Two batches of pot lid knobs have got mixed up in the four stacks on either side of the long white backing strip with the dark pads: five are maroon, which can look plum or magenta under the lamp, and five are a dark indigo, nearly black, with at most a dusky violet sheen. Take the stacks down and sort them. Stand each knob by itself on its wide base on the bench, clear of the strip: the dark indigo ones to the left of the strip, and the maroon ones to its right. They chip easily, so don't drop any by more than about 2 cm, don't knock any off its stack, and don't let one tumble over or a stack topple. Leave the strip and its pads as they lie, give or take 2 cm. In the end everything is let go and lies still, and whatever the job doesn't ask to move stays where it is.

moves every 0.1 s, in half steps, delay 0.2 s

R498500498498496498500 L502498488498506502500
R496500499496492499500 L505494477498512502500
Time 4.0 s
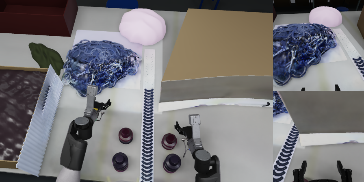C561 R563767351493557582600501508070e572761224 L458769384517559579598497481071e425756259

R494498497495484497500 L508490458497522505500
R495498495493480495500 L510492442495528507500
R499500494491478493500 L507492434495532509500e406458475
R497498494491478493500 L509494432495534511500e400446476
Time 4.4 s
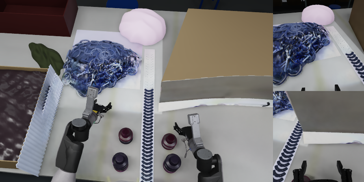C561 R562767350486560579598500518070e578760226 L460767377527561575594499467071e417753256

R497500494491476493500 L505494433498534512500
R493500495491476493500e576464524 L508494430495534511500
R497500494491478491500 L508496430495534509500
R499500494491476491500 L509494432495534509500
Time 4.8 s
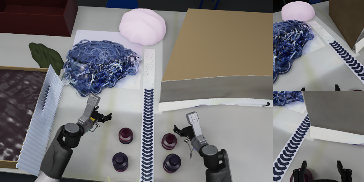C561 R560767349475566571594499535070e591754230 L463765363541565564583502445071e400743252

R495500493489476493500 L506496430495534511500e432416487
R497498494491478493500 L506494430495534511500e436412491
R495498495491476493500 L506498428495534511500
R495500495491476493500e559442532 L508496430495534509500
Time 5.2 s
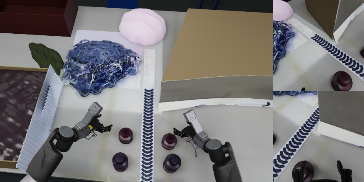C561 R558768347467572561587498550070e604746235 L465763349551569550567504426071e388729249

R497498496491476493500e555438533 L510498430495534509500
R501500496491476491500 L509498432495534511500
R499498496491478491500 L511500432495534511500
R497498496493478493500 L511498434495534509500
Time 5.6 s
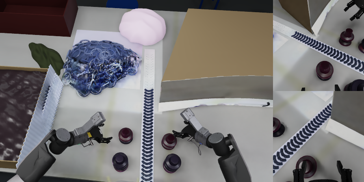C561 R556768345459577549576499565070e613736241 L468763334558574534546504411071e381716248

R498496498495480495500 L513498434495534509500
R502498500495486495500 L513500436495532509500
R502498502497494496500 L509498460499520504500
R500498502498496498500e512478510 L510500468499518504500
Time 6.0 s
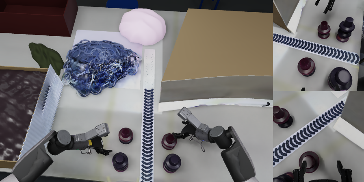C561 R555768344456581539566500575070e617729246 L471762320560578516524502403071e378708248

Re511478509 L511504464497520505500
R504498501500498498500 L515502466498518502500
L511500476500514502500
L509502479498512502500
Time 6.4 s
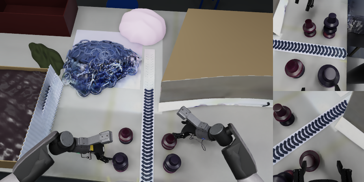C561 R555768344456582537565500576070e619726248 L473763314559580508511501401071e378708249

L510504484498510502500
L510504486500508502500
L510502486500508500500
Re506484503 L508502487498508500500
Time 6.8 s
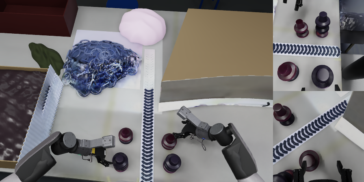C561 R555768344456582537565500576070e619725248 L474764310558581502503501400071e379709250

Re508482503 L509504489498506500500
R504500501 L507506493500506502500
L505504495
L504500497
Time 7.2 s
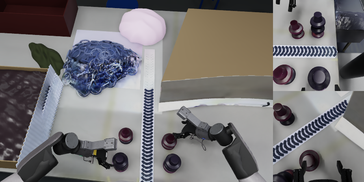C561 R555768344456582537565500576070e620723248 L475765308557582499499500400071e379710251

hold
hold
hold
hold
